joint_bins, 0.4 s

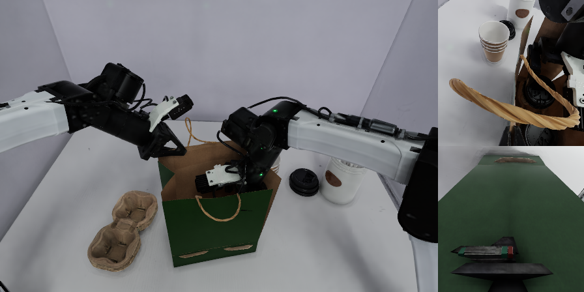R joints 50 118 107 -68 -15 -53, 251 -31 151, -8 31 -95, -97 -25 0, 84. L joints -33 91 83 -39 31 18, 309 95 261, 20 -74 -64, -91 -38 16, 3. Camera -149 14 676, 75 -1 -66, 2 -100 3

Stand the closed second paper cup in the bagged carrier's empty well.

128 129 128 128 128 128 235 128 128 128 128 128 128 3
